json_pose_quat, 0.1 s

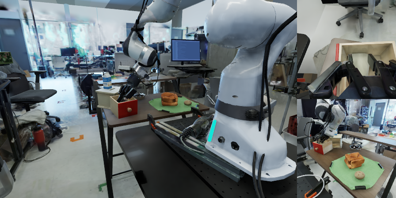R 511 250 81, -21 63 -75, 96 26 -5, 39. Camera -311 396 350, 89 -34 -30, -35 -94 0
{"arm": {"position": [0.511, 0.250, 0.081], "rotation": [0.294, -0.575, -0.738, -0.197], "gripper": 0.039}}

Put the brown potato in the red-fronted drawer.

{"arm": {"position": [0.517, 0.224, 0.112], "rotation": [0.316, -0.587, -0.727, -0.164]}}
